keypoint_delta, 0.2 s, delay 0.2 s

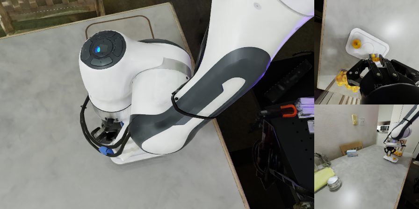R -79 761 302, 0 100 1, -77 1 -63, 34. Camera 819, 0 90 44, 100 0 0

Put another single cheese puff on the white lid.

R498501502498500495505500500
